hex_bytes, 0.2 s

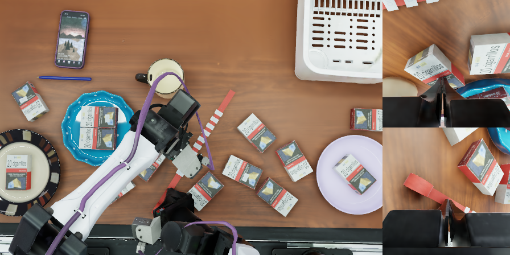R -76 825 -107, -64 66 38, -1 -50 86, 0. L -99 808 60, 2 100 0, -67 2 -74, 0. Camera 844, -2 100 8, 100 2 0

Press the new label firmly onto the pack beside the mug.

800800800800800800FE37FD8057F7800800800FFF
